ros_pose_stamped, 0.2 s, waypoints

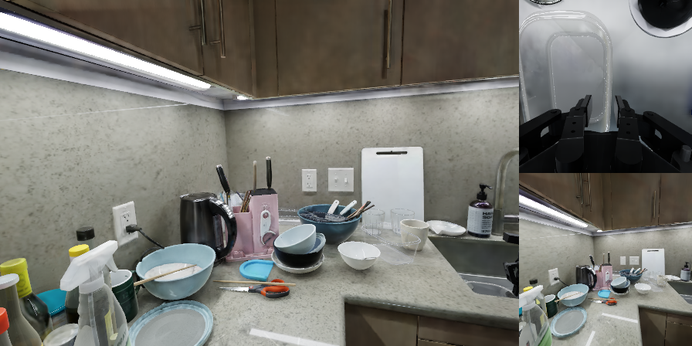R 280 -569 -60, 10 8 -99, -80 -59 -13, 27. Camera 181 471 441, 80 -58 -15, -59 -81 -4
pose: {position: {x: 0.2804, y: -0.5688, z: -0.0599}, orientation: {x: -0.892, y: 0.448, z: -0.024, w: 0.060}}
gripper: {position: 0.0273}

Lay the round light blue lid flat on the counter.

pose: {position: {x: 0.2804, y: -0.5722, z: -0.0538}, orientation: {x: -0.892, y: 0.448, z: -0.027, w: 0.056}}
gripper: {position: 0.0274}
